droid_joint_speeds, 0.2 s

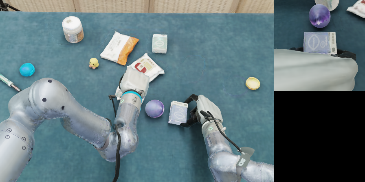R joints 29 -103 27 -91 -29 63 -31, 403 -161 22, 11 69 -71, 99 -16 -1, 65, tips -14 92 119, -32 147 130, -32 79 86, -47 75 75, -63 69 70. L joints -93 -111 -10 -70 -10 70 67, 457 4 50, 8 16 -98, 88 -48 0, 59, tips 3 88 121, 20 140 139, 27 73 101, 42 72 88, 56 65 74. Camera -4 1 858, 51 -1 -86, 1 -100 2

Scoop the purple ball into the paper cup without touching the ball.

[0.07, -0.10, 0.02, 0.06, 0.03, 0.04, -0.03, 0.45, 0.000, 0.000, 0.000, 0.000, 0.000, 0.000, 0.000, 0.000, 0.000, 0.000, 0.000, 0.000, 0.000, 0.000, 0.000, -0.14, -0.26, -0.03, 0.24, -0.07, 0.12, 0.09, 0.46, 0.000, 0.000, 0.000, 0.000, 0.000, 0.000, 0.000, 0.000, 0.000, 0.000, 0.000, 0.000, 0.000, 0.000, 0.000]
